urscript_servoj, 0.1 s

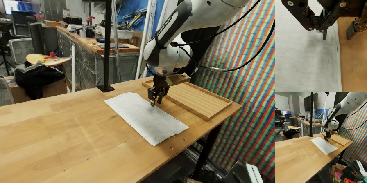R joints 1 29 -17 -112 15 140 -29, 601 -151 27, 1 3 -100, 7 -100 -3, 43. Camera 144 380 419, 68 -59 -44, -61 -78 11
servoj([0.0247, 0.5039, -0.2890, -1.9560, 0.2584, 2.4429, -0.4984])
rq_move(125)

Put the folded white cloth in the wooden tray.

servoj([0.0416, 0.5105, -0.3079, -1.9534, 0.2319, 2.4461, -0.4711])
rq_move(124)
